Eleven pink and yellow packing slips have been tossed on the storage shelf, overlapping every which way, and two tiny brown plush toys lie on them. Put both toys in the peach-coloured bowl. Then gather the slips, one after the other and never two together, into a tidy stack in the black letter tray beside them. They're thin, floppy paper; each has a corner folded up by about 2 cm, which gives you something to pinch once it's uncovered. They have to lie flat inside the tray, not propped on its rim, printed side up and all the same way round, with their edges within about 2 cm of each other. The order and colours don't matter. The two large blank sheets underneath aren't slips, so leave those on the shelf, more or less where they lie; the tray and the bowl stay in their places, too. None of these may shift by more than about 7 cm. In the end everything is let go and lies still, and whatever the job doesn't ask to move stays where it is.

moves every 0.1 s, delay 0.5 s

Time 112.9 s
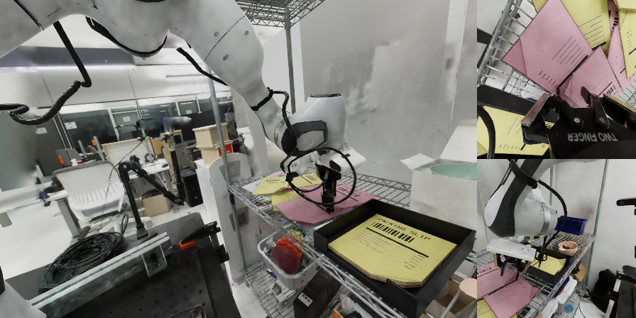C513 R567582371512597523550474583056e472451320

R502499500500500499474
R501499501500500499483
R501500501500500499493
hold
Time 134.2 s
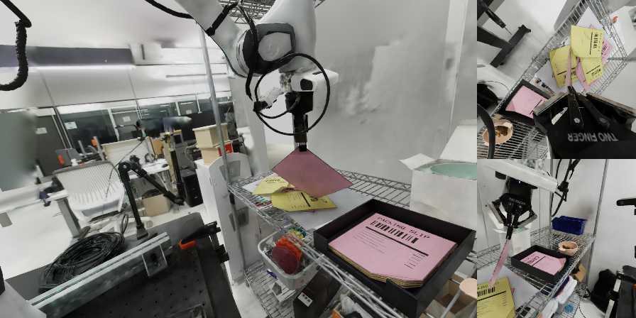C513 R550527373508596528535471589002e448415308

R520507501495502498497
R517511498495502499497
R516510498496502499497
R515507498496502499497
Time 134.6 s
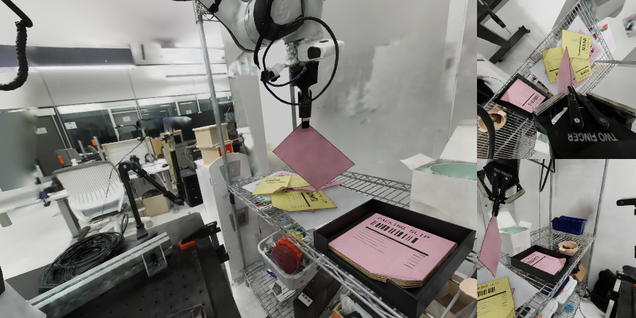C513 R554513378506595529530470591002e448416308

R513505498497502499497
R509503499
R505501500
hold
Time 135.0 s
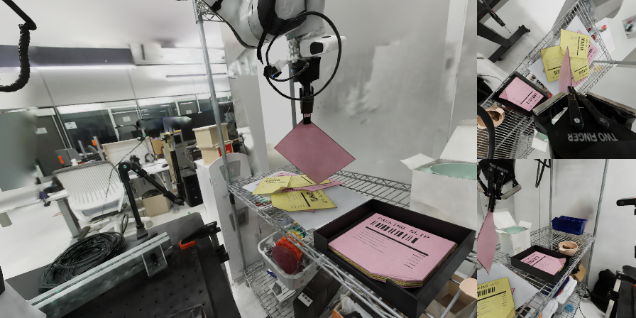C513 R556514379507596528530472591002e450417309

hold
R498498500
R498499500
R498499499
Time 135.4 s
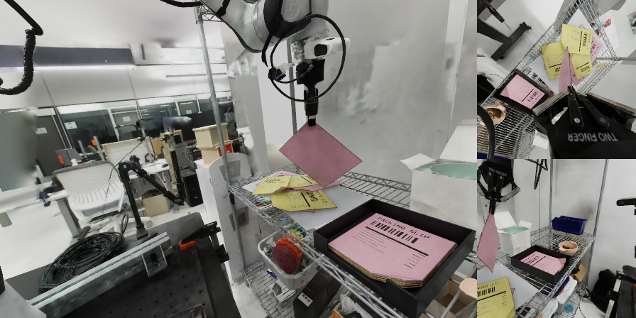C513 R560515379508596525531474591002e451419311

R498499499
R498500499
R498499499
R498499499
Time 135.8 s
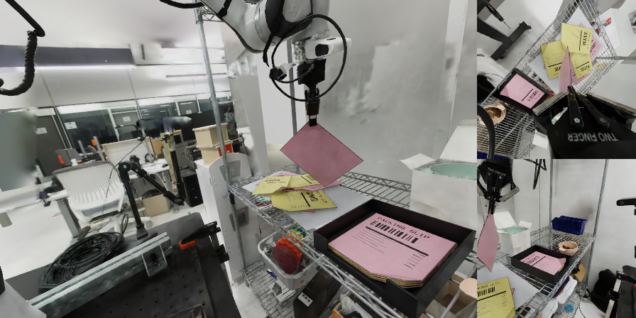C513 R560515378508596525532474591002e452419310

R498499499
R498499499
R498500499
R498500499
R498500500
R497500500
R497500500
R504500486500499499497
R512500473
R512500474
R516501468500498498497
R516502466499497498497
R518503462499497497497
R513503472500497498497
R513504470500497498497
R514505468501497498498
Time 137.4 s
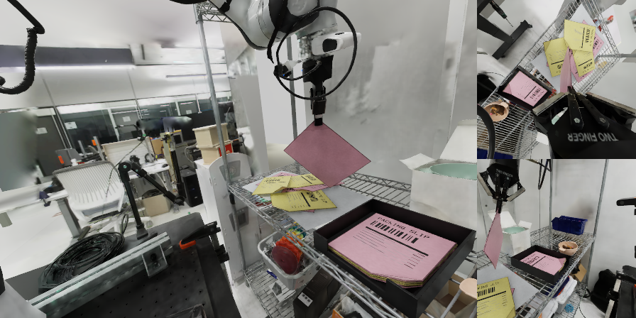C513 R563515371509597525532474591002e452419308

R516507462501498498497
R513505472501498498497
R511509471502499498497
R509512471502499498497
